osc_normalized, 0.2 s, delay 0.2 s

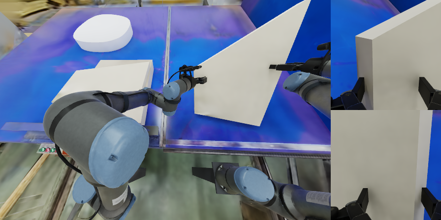R 543 -599 339, 76 32 -57, 27 -95 -17, 74. L 566 -210 241, 65 -64 -40, -46 -76 46, 75. Camera 70 1 749, 47 2 -88, -1 -100 -3

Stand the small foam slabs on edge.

[-0.031, -0.016, 0.067, -0.026, -0.119, 0.013, -0.68, -0.001, -0.026, 0.044, -0.028, -0.121, 0.015, -0.70]
